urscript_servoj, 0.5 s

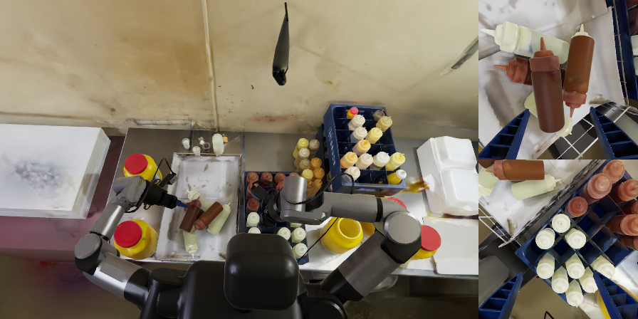R joints 60 -147 -95 -129 69 -70 123, 285 -90 379, 14 16 -98, 76 -65 0, 84. L joints -33 72 -31 -82 -72 -76 -76, 365 285 195, 0 -55 -83, -30 -80 52, 72. Camera 4 28 1359, 47 0 -88, 4 -100 2
servoj([1.0462, -2.5612, -1.6563, -2.2590, 1.2098, -1.2202, 2.1526]) # right
rq_move(46) # right
servoj([-0.5771, 1.2631, -0.5405, -1.4313, -1.2514, -1.3277, -1.3318]) # left
rq_move(76) # left

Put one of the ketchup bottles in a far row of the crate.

servoj([-0.8387, 1.0850, -0.8831, -1.5086, -1.6956, -1.3171, -1.7756]) # left
rq_move(78) # left
